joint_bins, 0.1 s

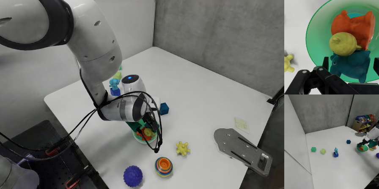R joints -7 39 -9 -126 -43 178 40, 563 -123 84, 22 -17 -96, 18 98 -13, 78. Camera 195 -399 750, 53 49 -69, 69 -72 2

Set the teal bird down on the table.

128 130 128 129 128 129 128 226
